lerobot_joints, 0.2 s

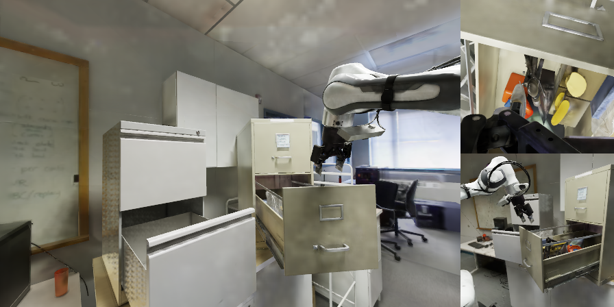R joints -24 -39 3 -112 -5 93 -2, 350 -153 470, 29 -23 -93, 36 93 -12, 89. Camera 46 516 538, 80 -59 3, -59 -80 -2
{"j1.pos": -23.6, "j2.pos": -39.1, "j3.pos": 3.4, "j4.pos": -111.7, "j5.pos": -5.4, "j6.pos": 92.8, "j7.pos": -1.8, "grip.pos": 100}

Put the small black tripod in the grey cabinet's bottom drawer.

{"j1.pos": -28.5, "j2.pos": -30.5, "j3.pos": 5.1, "j4.pos": -106.3, "j5.pos": -4.4, "j6.pos": 96.9, "j7.pos": 12.7, "grip.pos": 100}
